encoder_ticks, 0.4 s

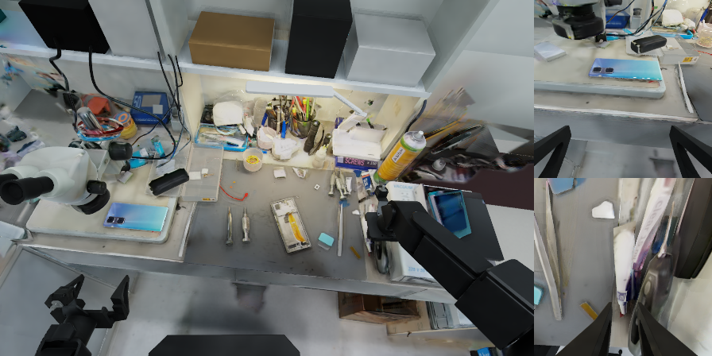R joints -55 64 79 -86 -85 -22 63, 529 -432 46, 7 -1 -100, -1 -100 1, 24. L joints -32 -6 7 126 10 -2 -27, 394 243 84, 93 -2 -37, -1 -100 2, 99. Torso joints 60. Base. Camera 270 -91 754, 52 -5 -85, 0 -100 6
1424,2775,2945,1072,1086,1798,2764,24,1683,1981,2128,3487,2164,2020,1743,99,60,0,0,2048

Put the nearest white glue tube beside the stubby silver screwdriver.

1430,2771,2945,1082,1086,1801,2757,24,1683,1981,2128,3487,2164,2020,1743,99,60,0,0,2048
